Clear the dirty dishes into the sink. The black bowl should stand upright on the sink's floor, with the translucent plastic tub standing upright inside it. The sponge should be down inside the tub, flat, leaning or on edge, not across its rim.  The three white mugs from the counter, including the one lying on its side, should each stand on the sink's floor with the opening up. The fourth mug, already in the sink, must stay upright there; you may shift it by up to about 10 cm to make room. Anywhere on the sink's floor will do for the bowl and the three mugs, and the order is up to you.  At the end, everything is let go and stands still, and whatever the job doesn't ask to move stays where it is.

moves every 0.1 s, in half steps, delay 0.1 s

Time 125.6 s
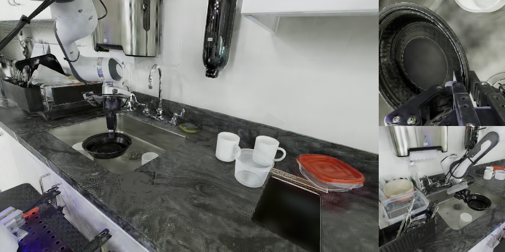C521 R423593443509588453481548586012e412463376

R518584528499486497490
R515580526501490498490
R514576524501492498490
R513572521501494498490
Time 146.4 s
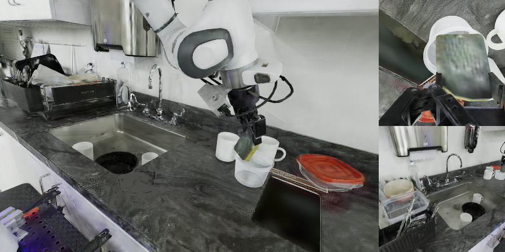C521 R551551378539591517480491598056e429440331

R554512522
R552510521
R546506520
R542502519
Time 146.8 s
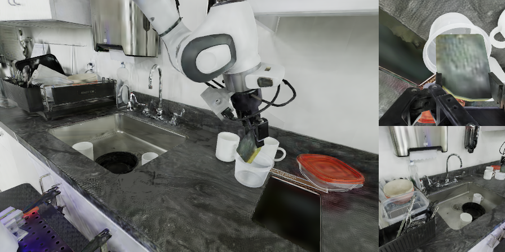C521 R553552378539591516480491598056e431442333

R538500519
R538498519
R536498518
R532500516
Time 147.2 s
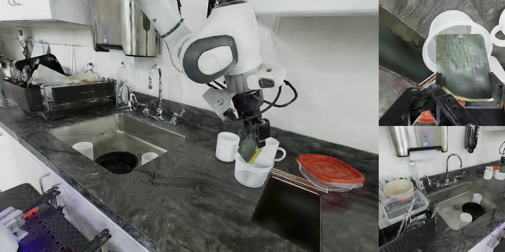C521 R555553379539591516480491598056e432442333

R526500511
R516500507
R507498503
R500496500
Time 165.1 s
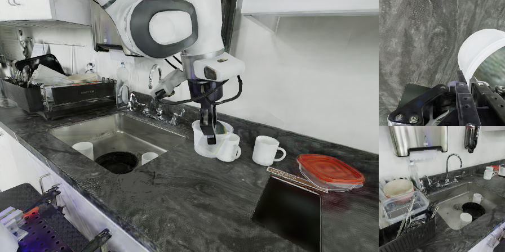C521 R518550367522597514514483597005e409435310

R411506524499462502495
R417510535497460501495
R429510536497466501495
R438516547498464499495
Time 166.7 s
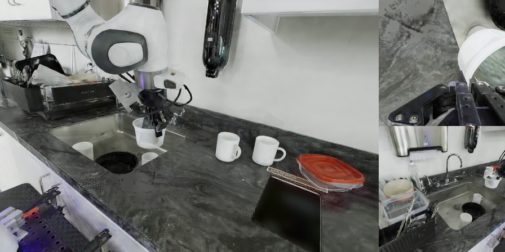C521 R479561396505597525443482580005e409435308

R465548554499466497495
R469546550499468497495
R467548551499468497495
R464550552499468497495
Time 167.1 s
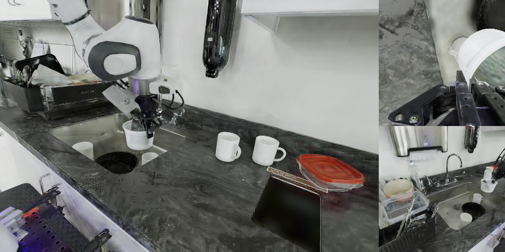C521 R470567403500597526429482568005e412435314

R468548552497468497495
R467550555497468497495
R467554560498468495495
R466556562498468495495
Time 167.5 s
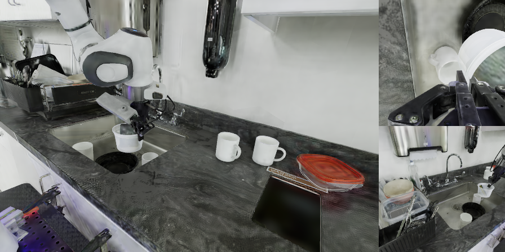C521 R461573410494596526419481555005e413435321

R466562562496468494495
R466566562496468494495
R465568565497468492495
R481556553497478492495
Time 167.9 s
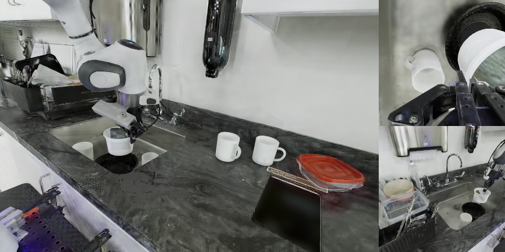C521 R451580416490596525410480540005e411437332

R484564552499480493495
R483572549498478495495
R482576551498478495495
R492584542498482495495
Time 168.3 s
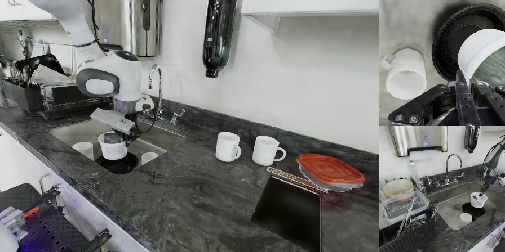C521 R445588421488596524406481528005e409440343

R505584533498488495495
R515578524498492495495
R522570520498496495495
R522554520
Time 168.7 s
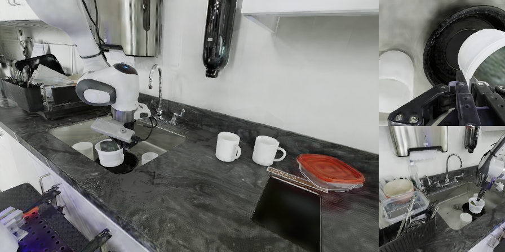C521 R441597424487597522404482521005e408445354

R519546522
R517538521
R518536519
R517534516
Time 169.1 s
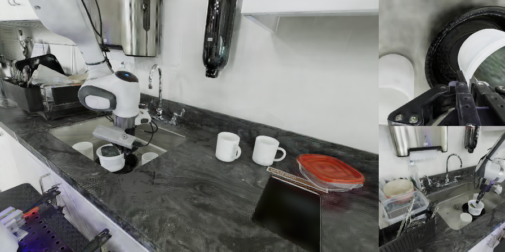C521 R442603424487597522404482520005e409448359

R518534514
R518534514
R517530516
R517524516
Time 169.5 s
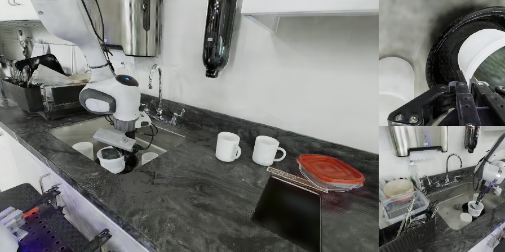C521 R442606424487597522404483520005e410450362

R515518515
R515514515
R516514514
R512512512
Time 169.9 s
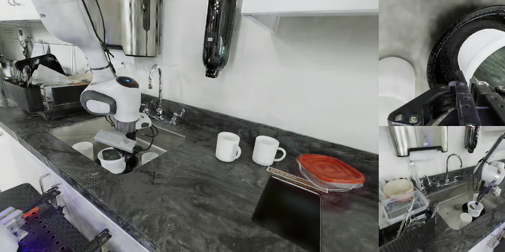C521 R443607425487597522404483520005e410451363

R510510507
R505506504
hold
hold
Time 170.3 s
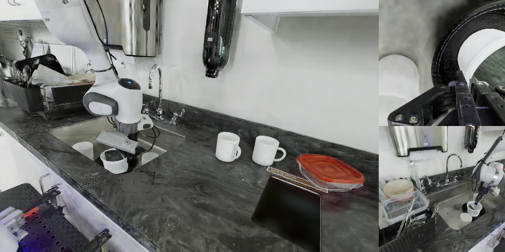C521 R444608426488597522404484521005e411452365

hold
hold
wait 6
R499498497499498502527
R499498497499498502527
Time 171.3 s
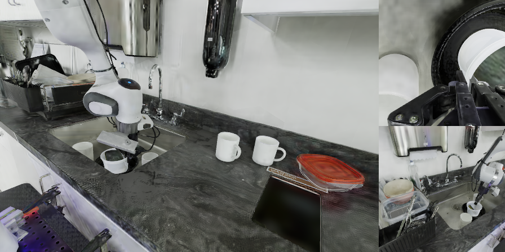C521 R444608427488597522404484521006e411452365

R499498497499498502526
R499498497499498502517
R499498497499498502509
hold
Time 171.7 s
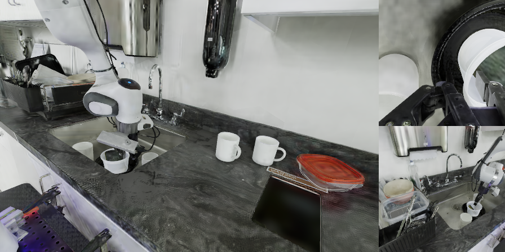C521 R444608427488597522404484521032e411452365

hold
hold
hold
hold
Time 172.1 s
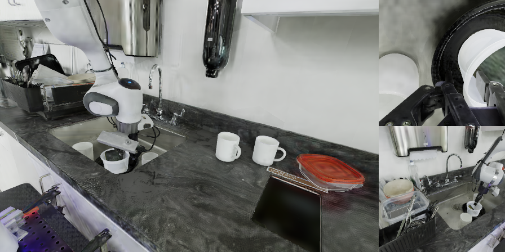C521 R444608426488597521403484520032e411452365

hold
hold
R501464492
R507428484
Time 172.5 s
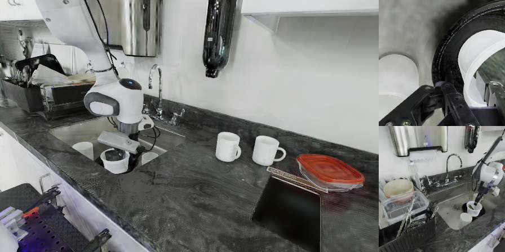C521 R444608426488597521403483519032e411452364

R521394477503510499500
R532372473503518499500
R553368469503528497500
R571372468502536496500
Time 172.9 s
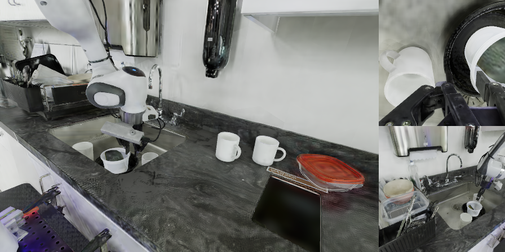C521 R451596423490597520404486523032e411446355

R590384470502544496500
R603394475500548496500
R597414484500546496500
R588430493500542496500
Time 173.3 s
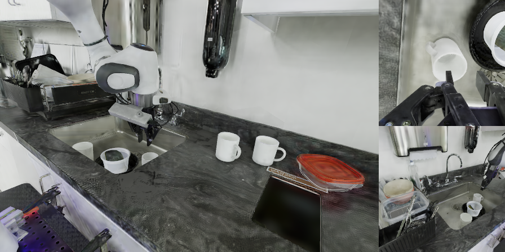C521 R466580418497598521409489541032e413439339

R583442500500540496500
R564456509500530496500
R571460512500530496505
R579460515500532496505
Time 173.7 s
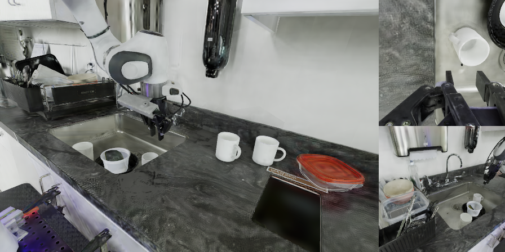C521 R477572415503598520418491556033e415437333

R592456515498534495500
R579464515498528495500
R584466518496528494500
R590472520496530494500
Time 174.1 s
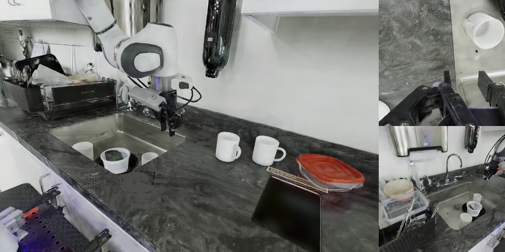C521 R488567414507598519426492567038e416437332

R601472523494532493500
R589480522493526495500
R592482523493526495500
R596482525492526494500
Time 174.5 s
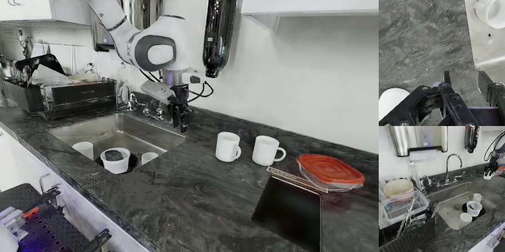C521 R498562414510598517436493577038e417438334

R606480527492528492500
R590484529494524493500
R594486531494522493500
R595486531493522495500
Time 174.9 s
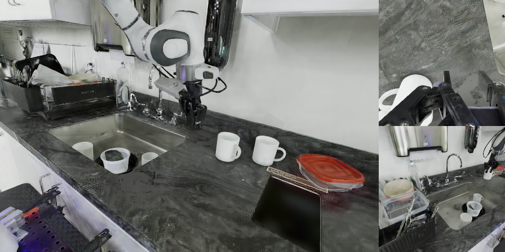C521 R510558414513598513445496584038e419440340

R599484533493522495500
R588486534495520496500
R577490538497514497500
R565494540499510497500
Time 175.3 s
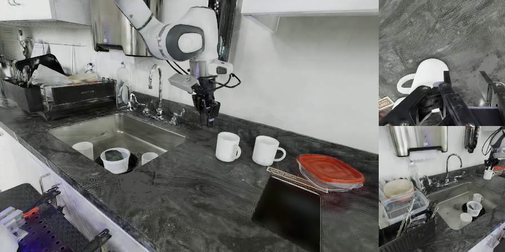C521 R522555413516598509453500588038e422443345

R558496541501506498500
R550498540
R543500541
R534502541
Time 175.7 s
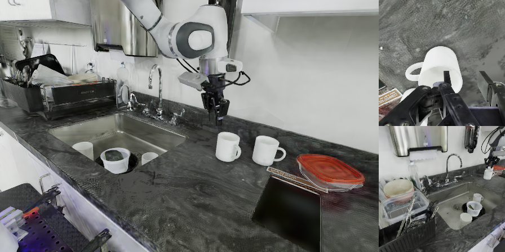C521 R530553413517598507457501590038e424445349

R530502542
R527504543
R525504542
R523504541
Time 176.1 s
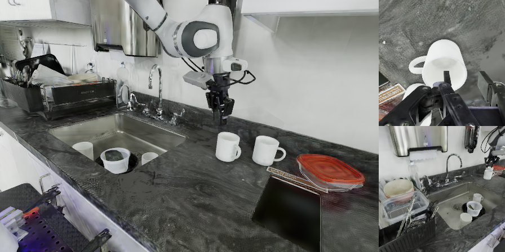C521 R533553413517598506458501591038e426447351

R519506541
R513506541
R508508541
R506508540
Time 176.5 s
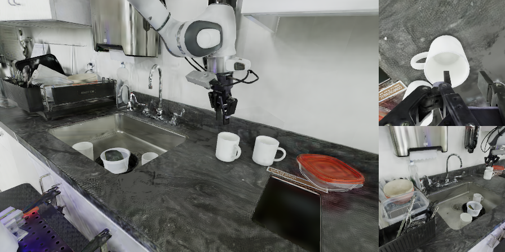C521 R535552413517598506458502591038e427447352

R505508539
R505508539
R505508533
R506508522
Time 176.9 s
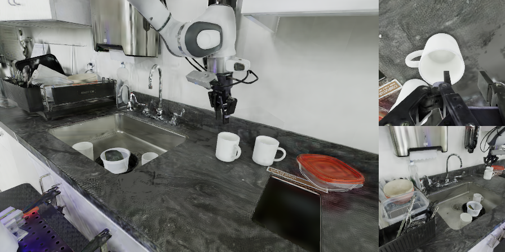C521 R535552416517598508457500590038e427448353

R504504511
hold
R501496498
R497494497
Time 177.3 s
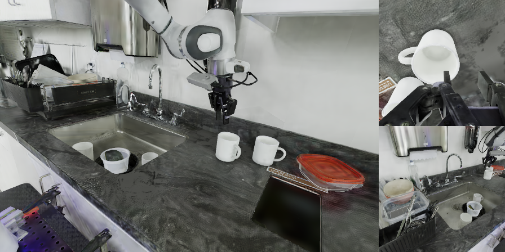C521 R536554419517598508456501590038e428450356

R497496497
R495498498
R495498498
R494498499
R494498499
R494498499
R494498499
R499526502
R503548503
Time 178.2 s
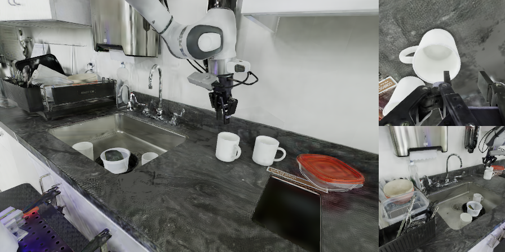C521 R536554419517598508456500590038e428450356

R505552502
R516560503
R524560504498502495500
R526560505499502493500
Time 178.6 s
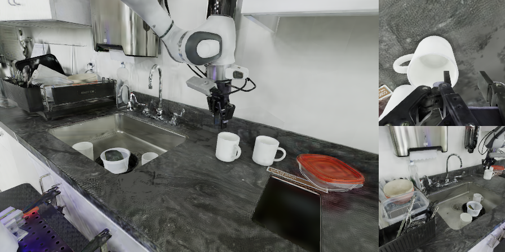C521 R535559419514599508456499590038e429451357

R526552505499502493500
R528544506501502494500
R526538505501500494500
R526532505501500494500
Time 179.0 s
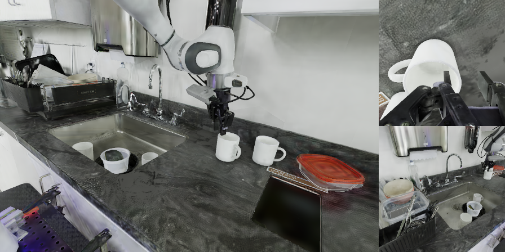C521 R535565419514599508457499590038e431454359

R527530508501500494500
R527530508501500494500
R527530508499500493500
R527526508499500493500
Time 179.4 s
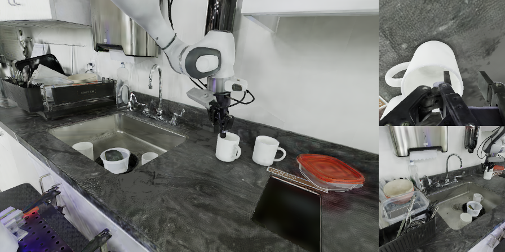C521 R536568419514599508457499590038e432455360

R527522508499500493500
R525516507501500494500
R525514507501500494500
R525512507501500492500
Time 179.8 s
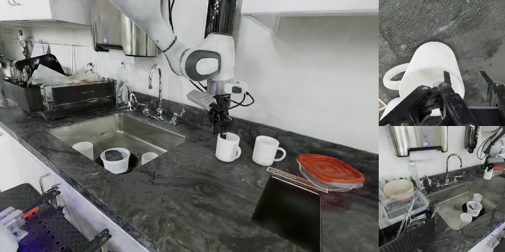C521 R536570419514599508456499590038e432456361

R525512507501500492500
R519512506501500494500
R514510504
R507504503
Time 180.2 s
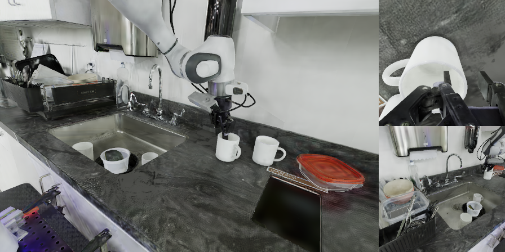C521 R538571420517598509456500590038e433457362

hold
hold
R498496499
R496498498
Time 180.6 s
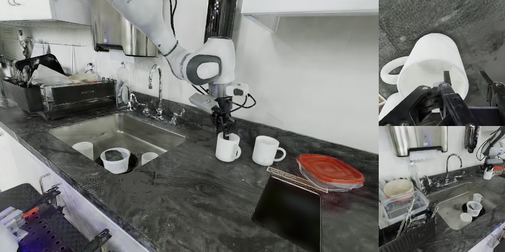C521 R539571420518598508456500590038e433458363

R497498497
R496498498
R496498498
R495498498
R496498498
R496498498
R496498498499500502463
R496498498499500502463
R496498498499500502466
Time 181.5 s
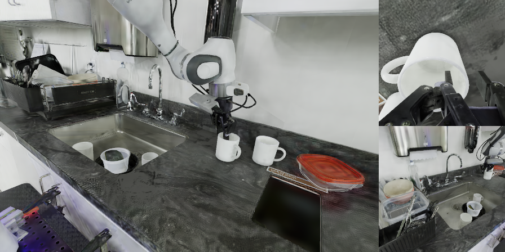C521 R540571420518598508456500590030e433458363

R496498498499500502475
R495498498499500502483
R495498498499500502492
R496498498499500502492
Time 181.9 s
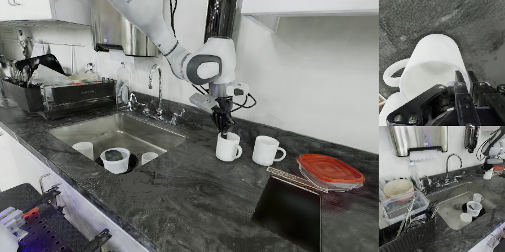C521 R540571420518598508456500590008e433457363

R496498498499500502492
R496498498
R496498498
hold
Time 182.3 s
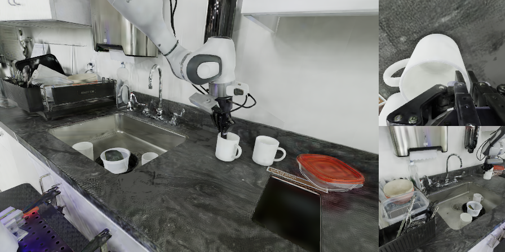C521 R539571420517598508456500590008e433457363

hold
R500470500
R501440498
R494414504499494497492
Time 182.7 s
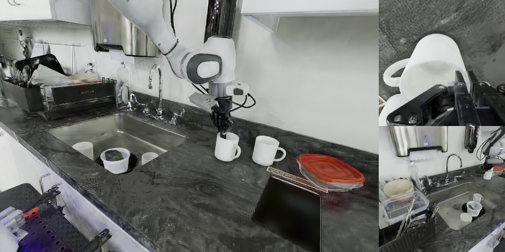C521 R538571420516598508456499590008e433457362

R489396506500488496492
R458396516500480496492
R430404524500474496492
R411432528499468497493
